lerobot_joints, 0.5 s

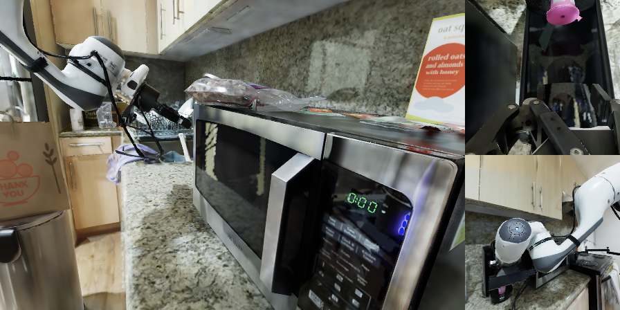R joints 25 21 -6 -102 -77 138 108, 754 148 213, 73 -45 -52, 53 85 0, 51. Camera 319 -456 321, 71 65 -27, 69 -73 6
{"j1.pos": 24.8, "j2.pos": 20.7, "j3.pos": -5.7, "j4.pos": -101.6, "j5.pos": -76.8, "j6.pos": 137.9, "j7.pos": 108.0, "grip.pos": 58}

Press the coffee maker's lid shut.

{"j1.pos": 17.5, "j2.pos": 11.6, "j3.pos": -0.5, "j4.pos": -92.0, "j5.pos": -45.5, "j6.pos": 136.2, "j7.pos": 66.4, "grip.pos": 44}
